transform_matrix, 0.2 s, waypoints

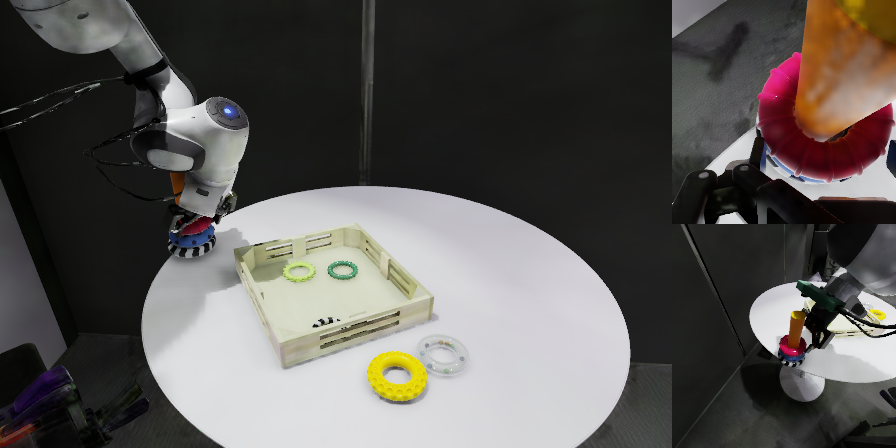R 540 340 61, 0 56 -83, 100 0 -1, 88. Camera 183 -484 522, 60 64 -47, 73 -68 0
matrix: 0.007 1.000 -0.003 0.540 0.832 -0.004 0.555 0.340 0.555 -0.007 -0.832 0.061; gripper: 0.088

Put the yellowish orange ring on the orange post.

matrix: 0.007 1.000 -0.004 0.538 0.832 -0.004 0.555 0.327 0.555 -0.007 -0.832 0.068
